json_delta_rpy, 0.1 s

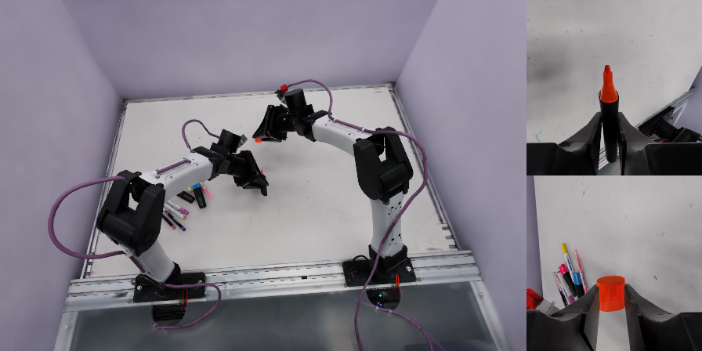R 445 15 118, 44 69 -58, 12 -68 -72, 25. L 281 16 89, 20 -60 -77, 14 -76 63, 15. Camera -137 27 889, 48 -2 -87, -7 -100 -2

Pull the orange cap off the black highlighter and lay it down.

{"right": {"position": {"x": 12.3, "y": -1.0, "z": 0.7}, "rotation": {"roll": 0.1, "pitch": -0.6, "yaw": -0.5}, "grip": 0.00}, "left": {"position": {"x": -6.8, "y": -1.1, "z": 0.1}, "rotation": {"roll": -0.1, "pitch": 0.4, "yaw": -0.4}, "grip": 0.00}}
